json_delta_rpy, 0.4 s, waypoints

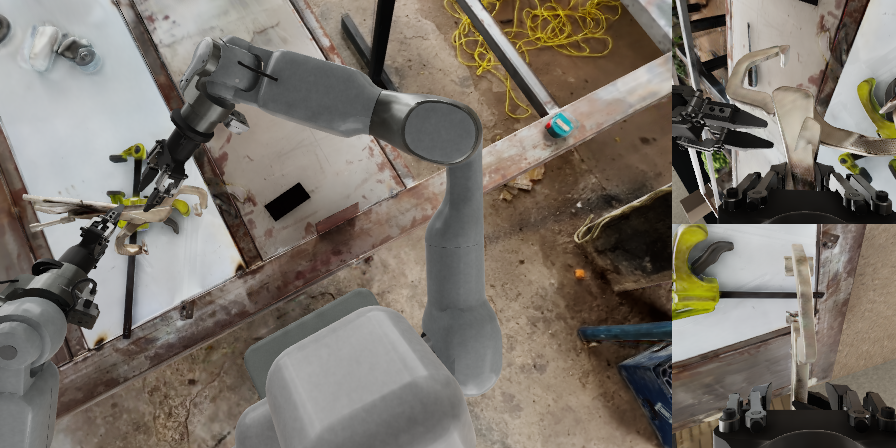R 516 142 291, -13 80 -58, -95 6 30, 54. L 514 199 285, 65 -48 -59, -16 67 -72, 29. Camera 87 -35 1103, 25 -14 -96, -48 -88 0

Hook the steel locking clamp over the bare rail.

{"right": {"position": {"x": -3.2, "y": 10.8, "z": -8.0}, "rotation": {"roll": 0.8, "pitch": 0.0, "yaw": 0.9}, "grip": 0.59}, "left": {"position": {"x": 0.2, "y": 0.4, "z": -0.2}, "rotation": {"roll": -0.2, "pitch": -0.2, "yaw": 0.2}, "grip": 0.00}}
